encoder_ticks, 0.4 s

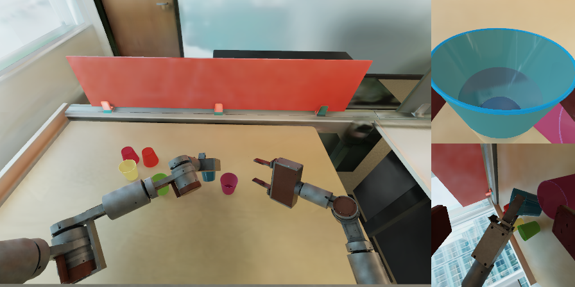R joints 101 -82 -92 -87 69 52 43, 518 -156 191, 64 71 -30, -42 0 -91, 78. L joints -115 -96 153 -79 3 67 -65, 599 36 102, 53 -26 -81, -11 -97 24, 73. Torso joints 101. Base. Camera 61 2 831, 68 0 -73, 0 -100 0
3201,1120,1001,1057,2838,2645,2540,78,734,961,3793,1152,2081,2808,1306,73,101,0,0,2048

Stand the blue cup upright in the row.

3201,1120,1001,1057,2838,2645,2540,78,798,972,3764,1190,2285,2612,1353,32,101,0,0,2048
